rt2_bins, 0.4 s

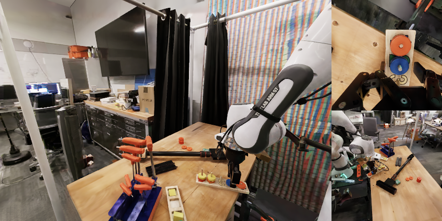R 288 -89 31, 0 -1 -100, -48 88 -1, 52. Camera 140 457 474, 68 -69 -24, -71 -70 -2

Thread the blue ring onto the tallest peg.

0 128 128 128 128 128 128 90
